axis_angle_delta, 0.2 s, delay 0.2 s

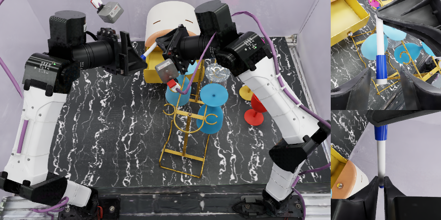R 344 49 422, 28 87 -41, 19 37 91, 9. L 287 106 419, 54 -73 -41, -61 -68 40, 44. Camera -173 23 951, 51 2 -86, -1 -100 -3

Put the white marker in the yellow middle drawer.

right position: 0.0 0.0 0.0; gripper: 0.0
left position: 0.2 0.3 -0.4; rotation: 0.10 0.54 0.83 1.8; gripper: 0.0
